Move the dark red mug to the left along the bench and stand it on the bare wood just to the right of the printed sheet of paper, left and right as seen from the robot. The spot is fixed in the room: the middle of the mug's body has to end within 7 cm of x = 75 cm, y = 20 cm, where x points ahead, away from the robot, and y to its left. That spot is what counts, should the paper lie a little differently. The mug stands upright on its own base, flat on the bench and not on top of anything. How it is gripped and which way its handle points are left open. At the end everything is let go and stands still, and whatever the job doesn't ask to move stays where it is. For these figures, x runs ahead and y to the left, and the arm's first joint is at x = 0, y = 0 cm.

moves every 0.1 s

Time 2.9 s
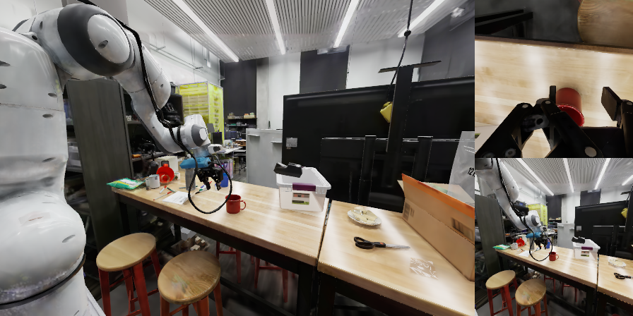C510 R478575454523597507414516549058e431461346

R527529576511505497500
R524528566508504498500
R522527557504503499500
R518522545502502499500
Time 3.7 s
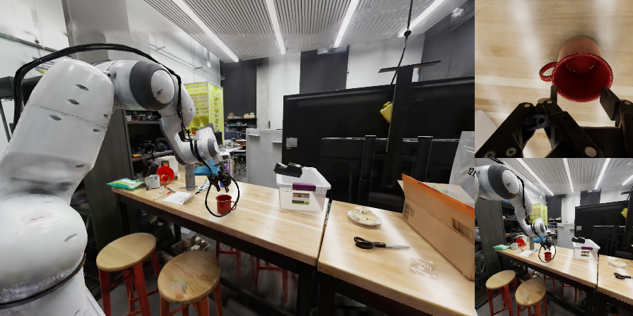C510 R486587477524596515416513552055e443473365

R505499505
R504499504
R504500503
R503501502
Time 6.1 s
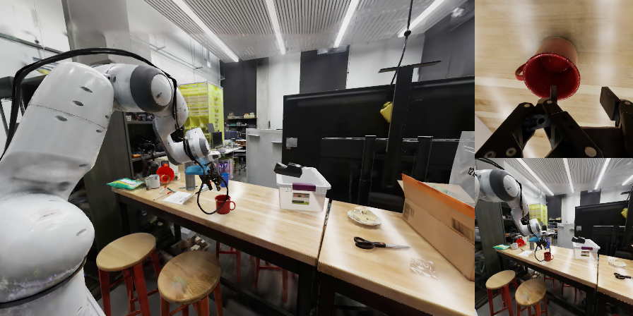C510 R474587482526596514417515553055e439474368

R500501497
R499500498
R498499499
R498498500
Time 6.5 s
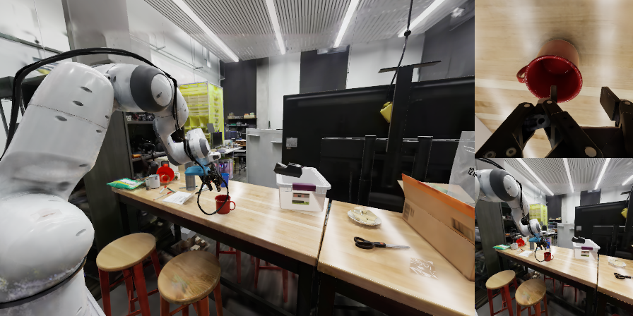C510 R475588482526596513417515553055e439474368

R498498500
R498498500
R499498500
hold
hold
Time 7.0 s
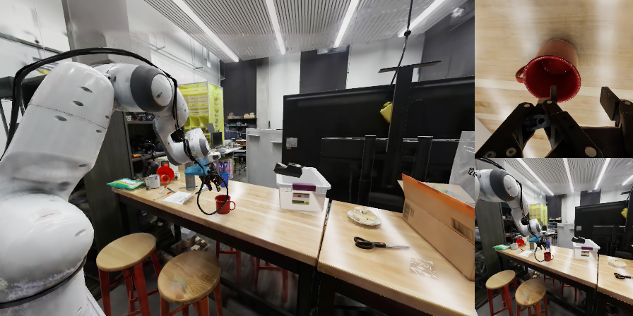C510 R474587482525596514416514553055e439474368

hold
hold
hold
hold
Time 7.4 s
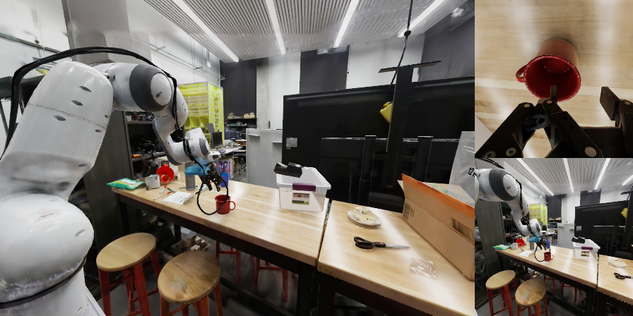C510 R474587481525596514416514553055e439474367

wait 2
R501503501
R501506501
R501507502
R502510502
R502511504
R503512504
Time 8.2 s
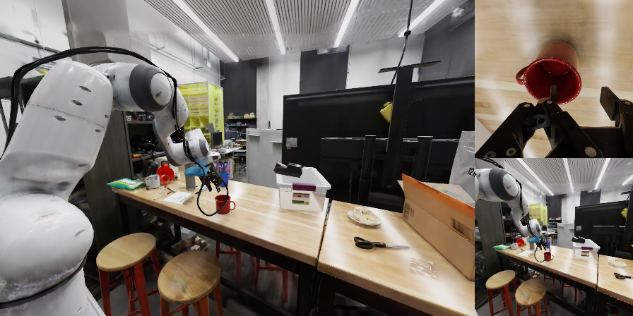C510 R474588481525596514416514553055e439474367

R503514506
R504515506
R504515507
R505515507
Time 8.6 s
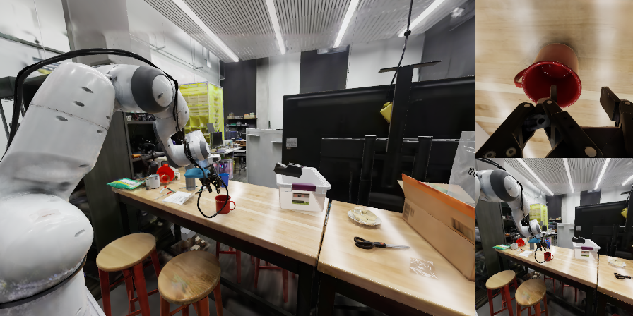C510 R474590481525596514416514553055e440475368

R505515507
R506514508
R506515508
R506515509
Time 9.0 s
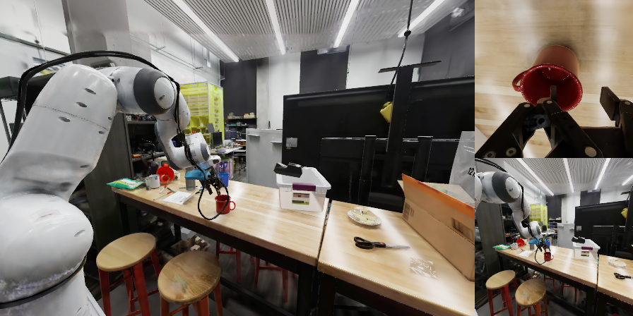C510 R474593481525596514416514553055e440476369

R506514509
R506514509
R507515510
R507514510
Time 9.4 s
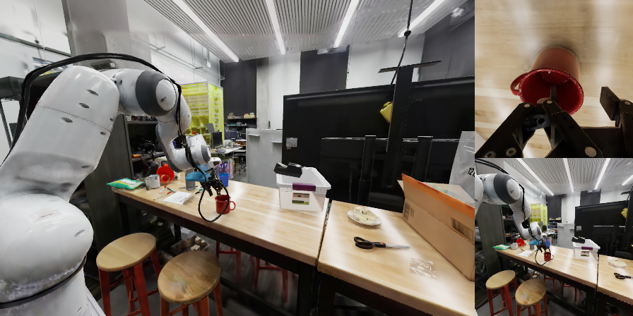C510 R475595481525596514416514553055e441477370

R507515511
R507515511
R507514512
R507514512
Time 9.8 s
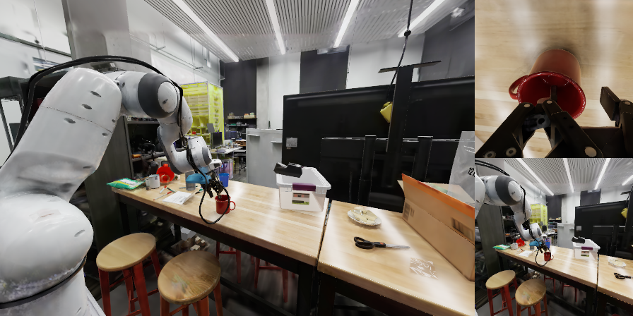C510 R475598481525596514416514553055e441478371

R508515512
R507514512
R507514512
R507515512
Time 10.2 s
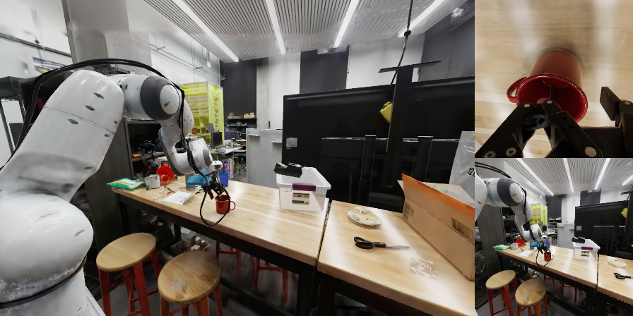C510 R476600481524596514416514553055e442479372

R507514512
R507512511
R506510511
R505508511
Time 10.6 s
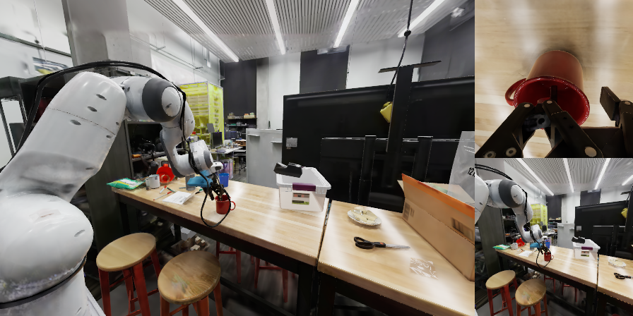C510 R476602481524596514416513553055e443480373

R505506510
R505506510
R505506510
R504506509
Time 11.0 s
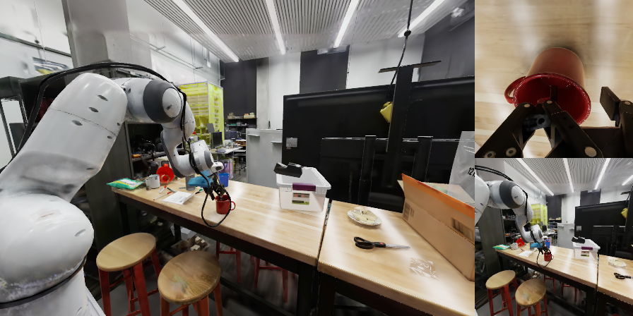C510 R477602483525596515416514553055e443481374

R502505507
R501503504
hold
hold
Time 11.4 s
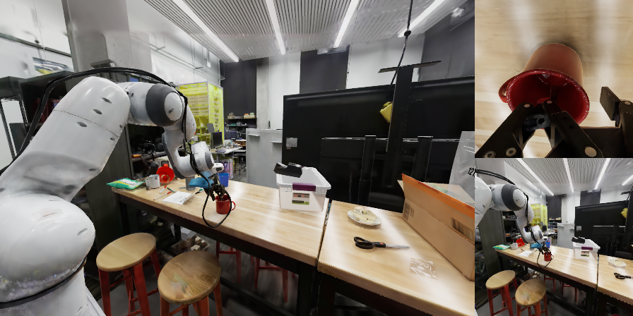C510 R478604485525596515416514553055e443483375

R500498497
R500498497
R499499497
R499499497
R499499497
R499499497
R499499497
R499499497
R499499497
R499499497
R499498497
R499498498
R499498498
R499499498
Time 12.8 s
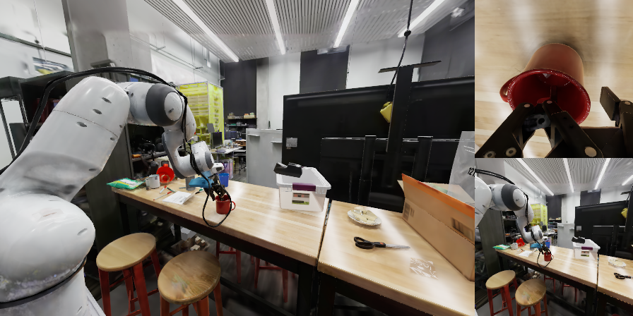C510 R478603484525596514416514553055e443483375

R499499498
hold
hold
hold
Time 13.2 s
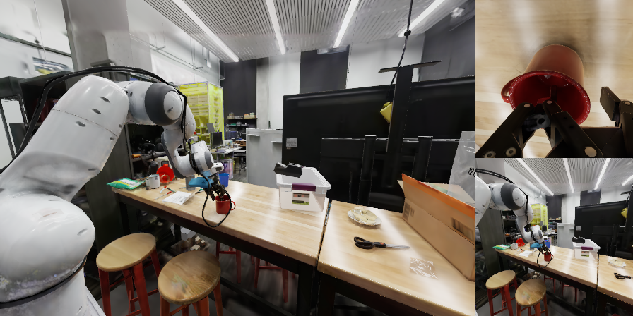C510 R478603484525596514416514553055e442482375

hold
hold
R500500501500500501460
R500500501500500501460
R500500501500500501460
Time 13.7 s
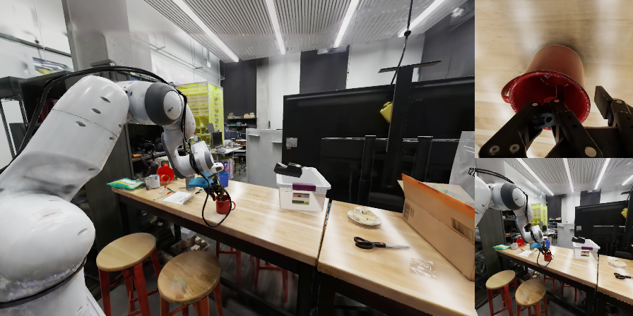C510 R478603484525596514416514553038e442482375

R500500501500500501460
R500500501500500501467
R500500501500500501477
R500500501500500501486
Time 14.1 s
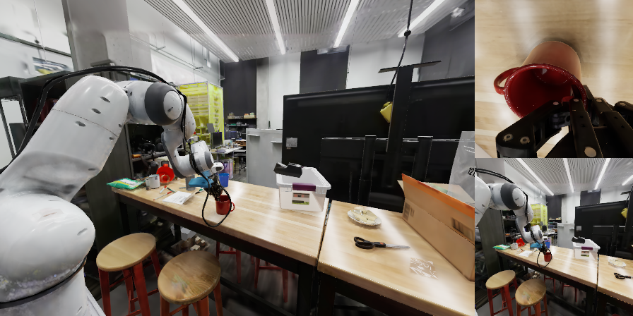C510 R478603484525596514417514553008e443482375

R500501501501500501493
R500501501501500501493
R500501501501499501493
hold
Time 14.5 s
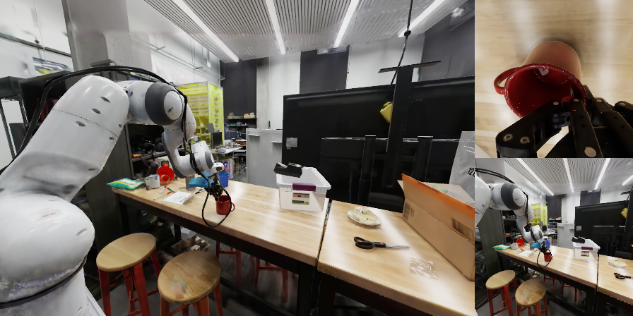C510 R478603484525596514417514554008e443482375

R499501502
R499501502
R499501502
R499491503
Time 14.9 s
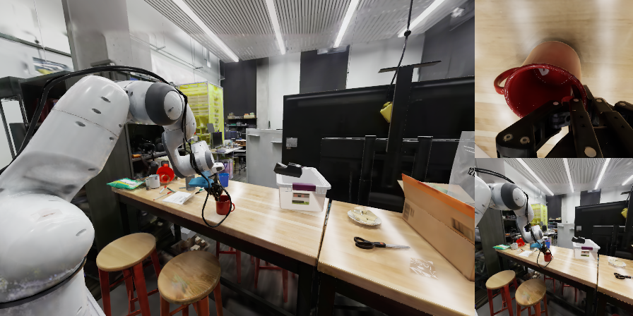C510 R478603484524596514416513553008e443482375

R499481504
R498469508
R498458511
R500464508
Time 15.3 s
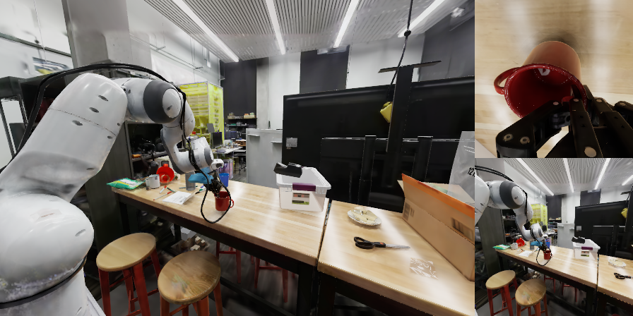C510 R476597487523596517416511553008e442480373

R501475503
R503487499497501498493
R504494498497501498493
R504496498497501499493
